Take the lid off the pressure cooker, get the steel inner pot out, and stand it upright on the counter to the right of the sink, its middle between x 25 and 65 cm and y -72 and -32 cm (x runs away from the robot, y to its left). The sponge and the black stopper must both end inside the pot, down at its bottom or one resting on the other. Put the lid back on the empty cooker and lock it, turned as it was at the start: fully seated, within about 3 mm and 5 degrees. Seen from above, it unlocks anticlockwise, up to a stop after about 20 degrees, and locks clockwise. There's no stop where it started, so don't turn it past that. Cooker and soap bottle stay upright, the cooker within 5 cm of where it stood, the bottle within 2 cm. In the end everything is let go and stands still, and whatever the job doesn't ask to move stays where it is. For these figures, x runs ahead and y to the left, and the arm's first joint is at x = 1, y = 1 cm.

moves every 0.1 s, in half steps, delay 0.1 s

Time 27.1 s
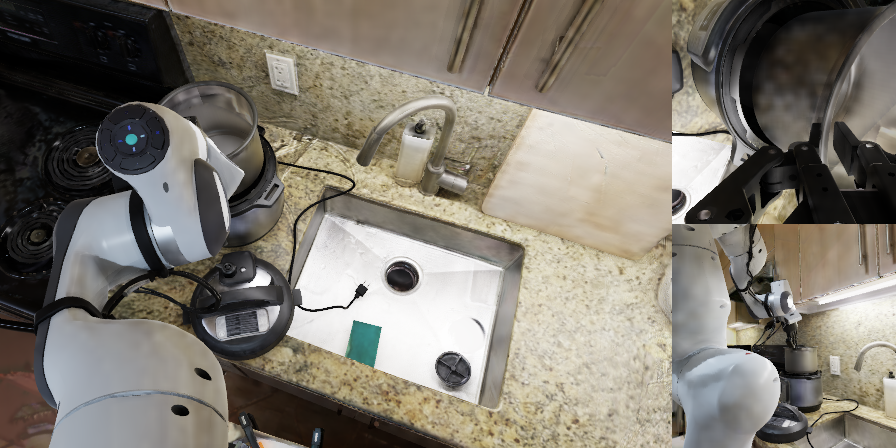C563 R444656362491585553484447583010e479585216

R497452492503494504490
R497470492503494504490
R497480492503494504490
R496484491503494504490
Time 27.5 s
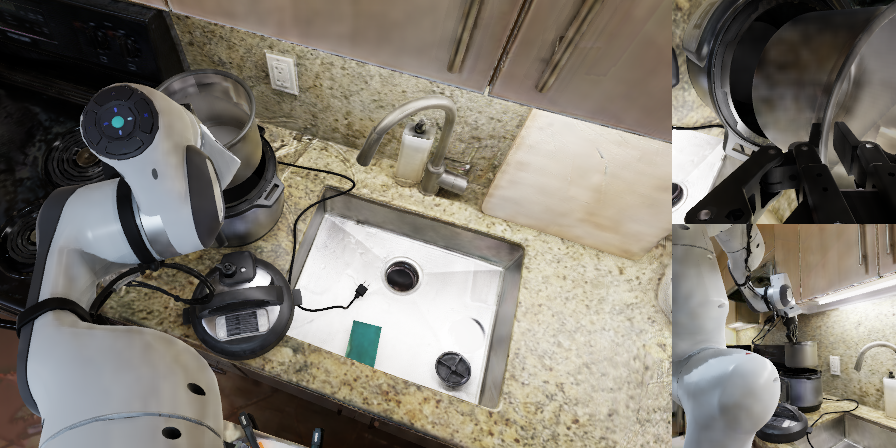C563 R444651362492584553484447583010e479585214

R496484491503494504490
R496482491503494504490
R497484492
R499488493
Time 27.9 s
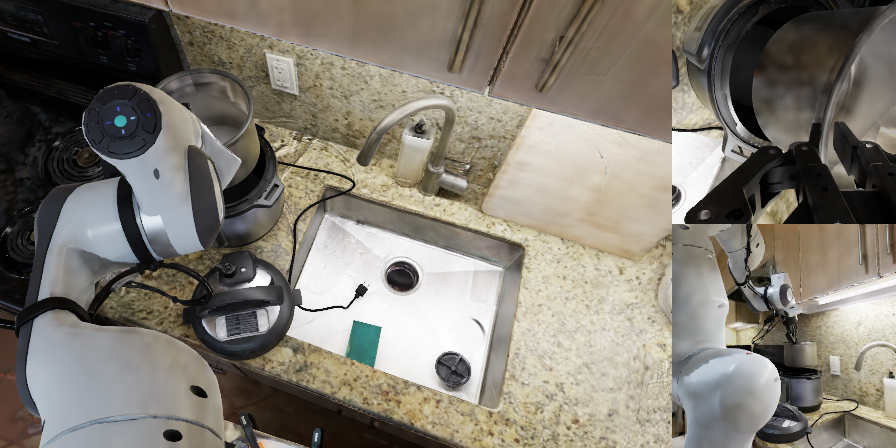C563 R444650362490584553483446583010e479585214

R501494494
R503502495
R502506496
R504508497
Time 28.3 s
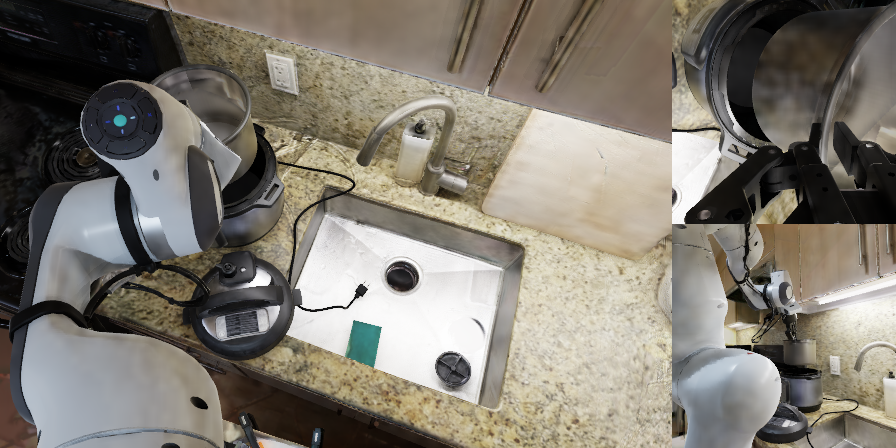C563 R443648361489584554482445582010e479585212

R501506498
hold
hold
hold
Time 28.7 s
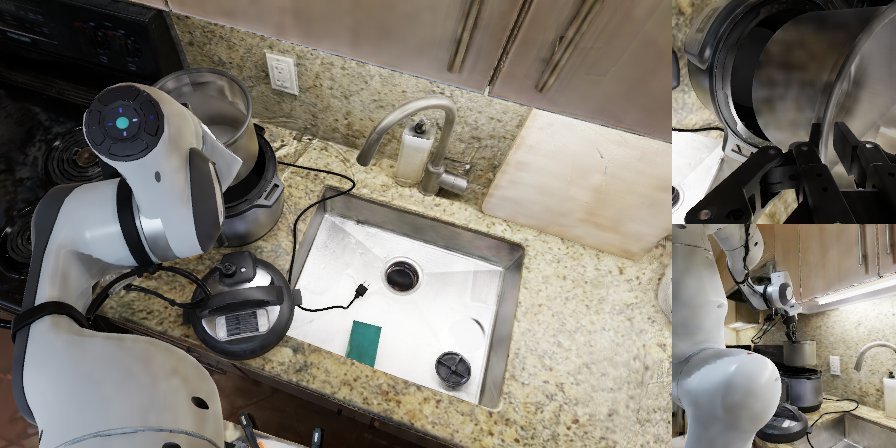C563 R444649361489584553482446582010e479585212

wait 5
R521500490
R540500480500496500490
R578500457500492500490
R608498439500488500490
R632498419500486500490
R640498408500484500490
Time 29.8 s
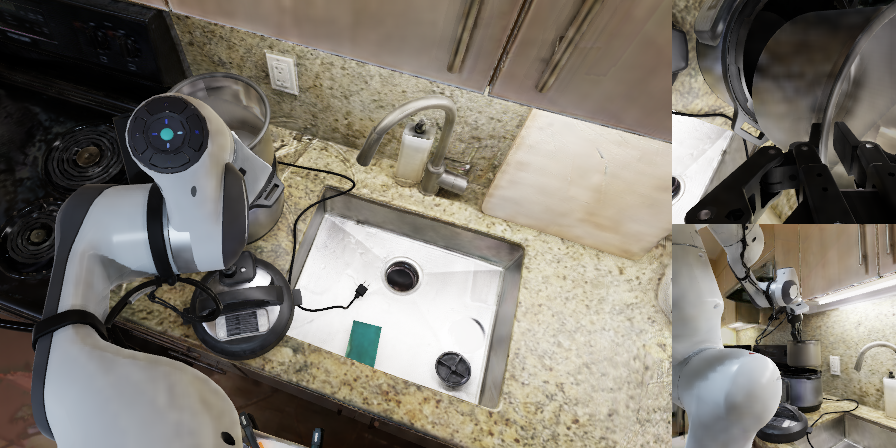C563 R455649357487584553480445581010e481586206

R639500401498484499490
R634504398498484499490
R631508399500488500490
R627512401499490502490
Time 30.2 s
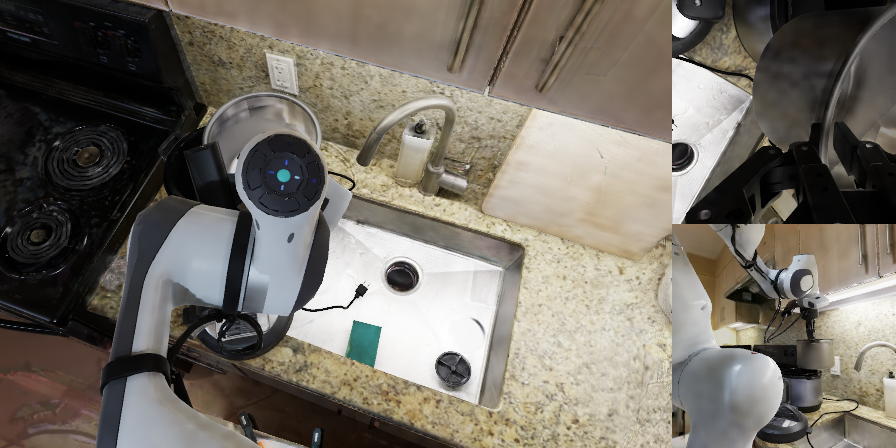C563 R479649345484584552475445580010e484588193

R627518406499498502490
R631522408499504502490
R633530411498512499490
R638534411497516496490
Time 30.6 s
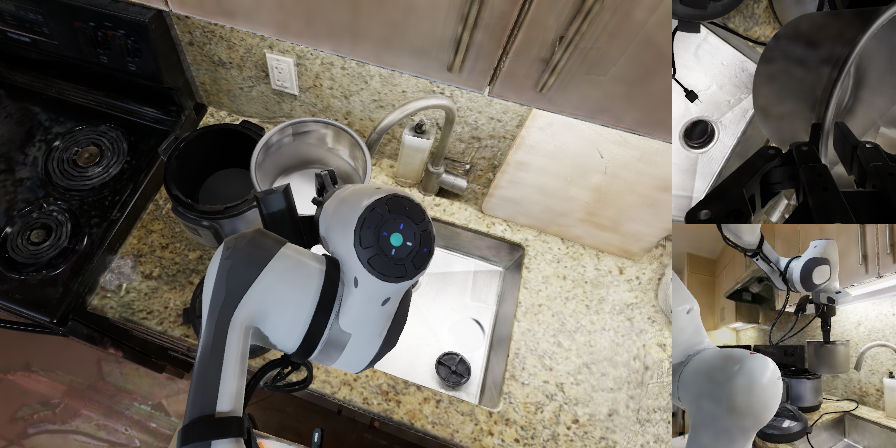C563 R497651333483583553475445579010e486592182

R640540412497524496490
R642544413497528496490
R641548415497534496490
R641550418497536496490
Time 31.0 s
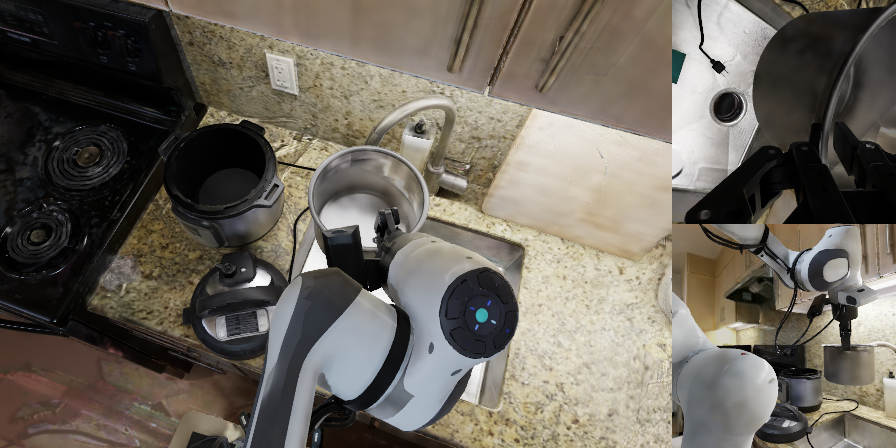C563 R520657320489583555487444582010e481596175

R644550421498540495490
R647550425498540495490
R649552426498542495490
R649552426497542494490
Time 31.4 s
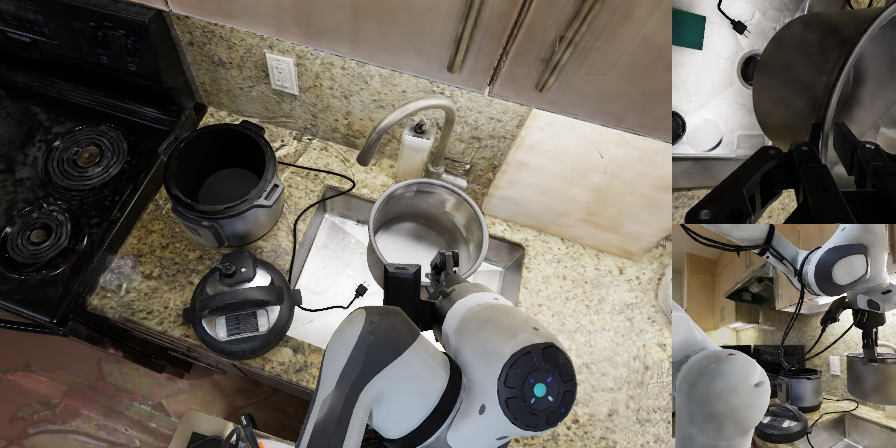C563 R541665308500583556504444583010e475598175

R653554426496542495490
R655556427496540495490
R658556429494540495490
R658558429493540496490
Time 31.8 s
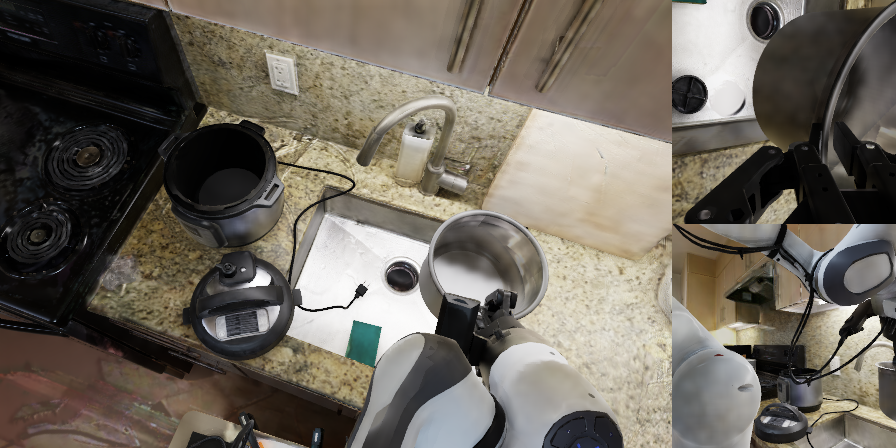C563 R561672297512582555521444580010e473596179

R659560427493540496490
R661558428493540496490
R665554430492540498490
R668552431492540498490
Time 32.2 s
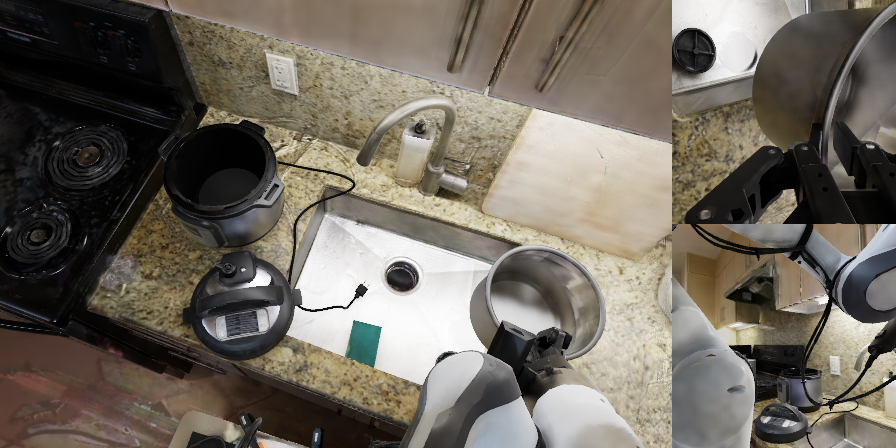C563 R581680285523582552538443573010e478591187

R662556439492536498490
R654562446492532498490
R632572462492522498490
R613578477492514498490
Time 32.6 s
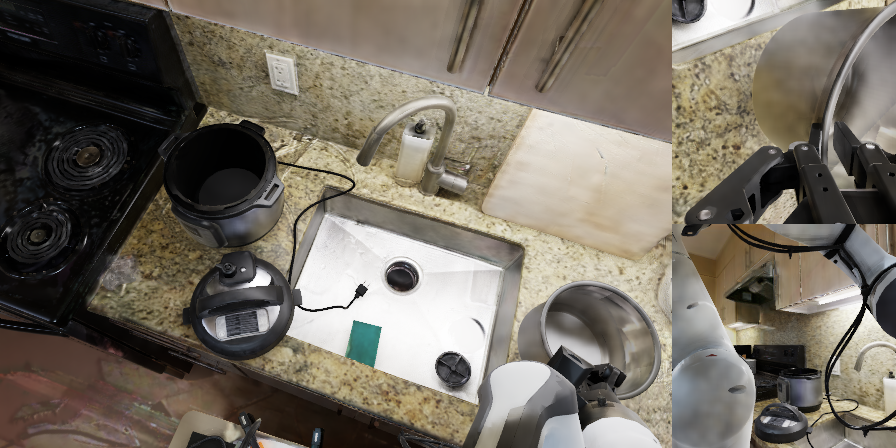C563 R601689274532583546552444565010e489587197

R596578489491508495490
R584574494491502495490
R568558499490500493490
R555542502490498493490
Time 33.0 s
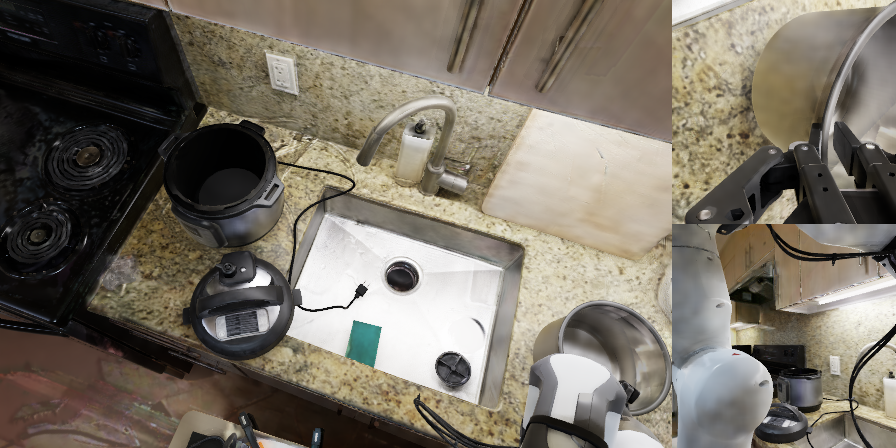C563 R611702271533583545556445562010e502586208

R545524505490498493490
R537516508492498494490
R531504509496498495490
R525500508497496496490
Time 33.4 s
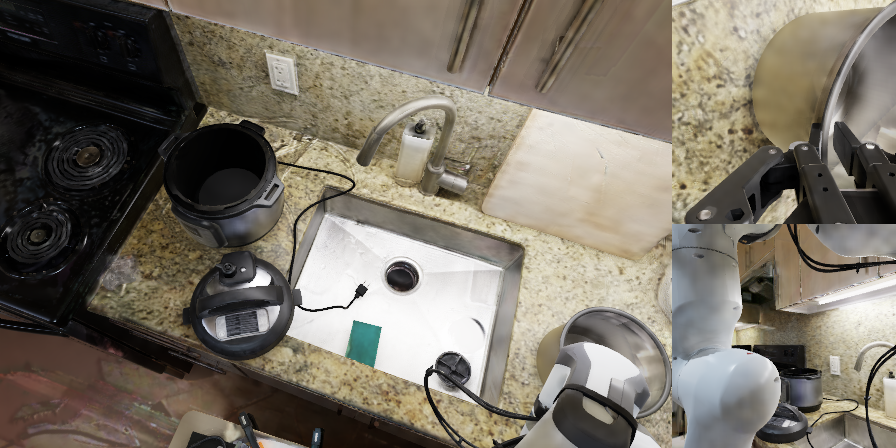C563 R614707270535584542556445563010e506586219

R519498507
R515498506
R514498507
R512498506
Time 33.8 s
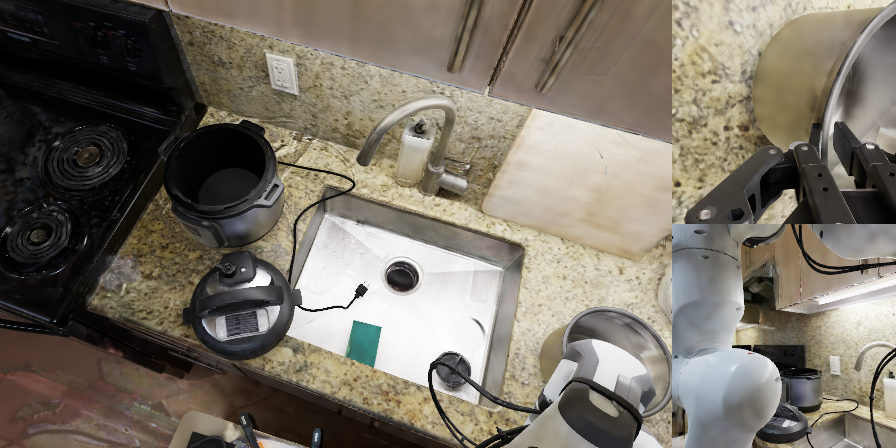C563 R616708270535584542555445563010e506586221

R512498506
R510498507
R506498505
R503498504
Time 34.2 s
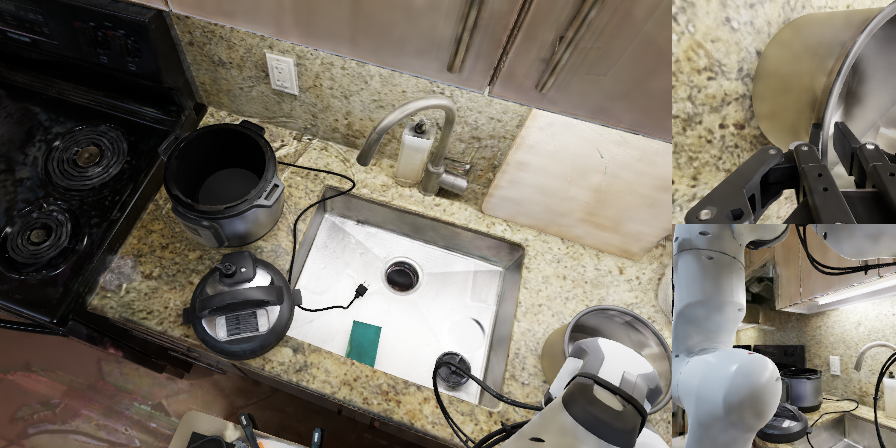C563 R617708271535584542554446564010e507587223

hold
hold
hold
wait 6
R498498499500502500540
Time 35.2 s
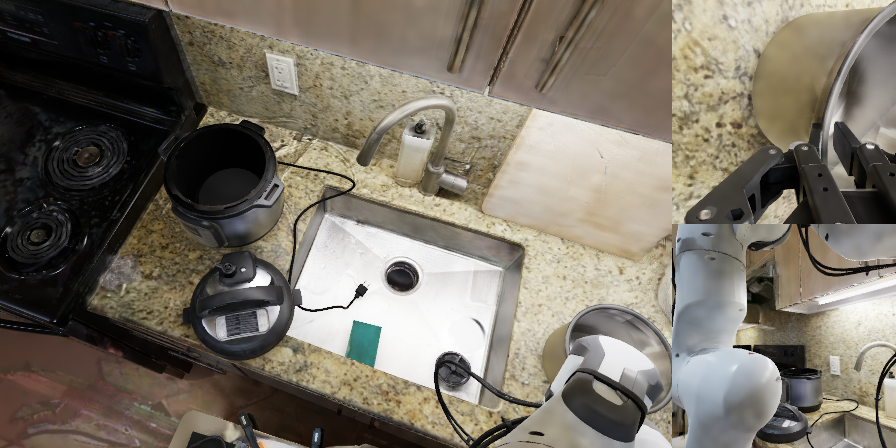C563 R617707271535584542554446565010e507587224

R498498499500502500540
R489478490500502500540
R481460479500502500540
R459438488497490501540
